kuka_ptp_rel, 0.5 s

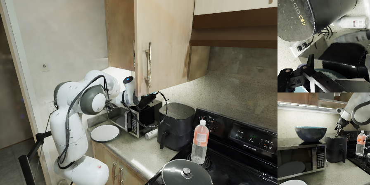R joints 19 -8 -8 -130 -19 161 -40, 635 123 359, 65 3 -76, -70 40 -59, 88. Camera -232 -530 858, 71 61 -33, 65 -76 0

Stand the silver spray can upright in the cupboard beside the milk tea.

PTP_REL {A1 0.73, A2 4.84, A3 -0.90, A4 -2.30, A5 0.78, A6 4.12, A7 -8.26}
